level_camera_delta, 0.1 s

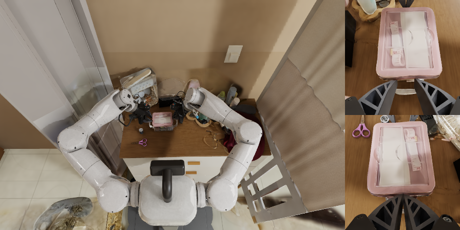R 14 1006 641, -47 88 4, -2 -6 100, 0. L -137 1012 639, 52 85 7, 3 6 -100, 35. Camera 1104, 0 83 55, 100 0 0

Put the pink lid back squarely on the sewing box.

R493505501504499498500 L503507503504501497501
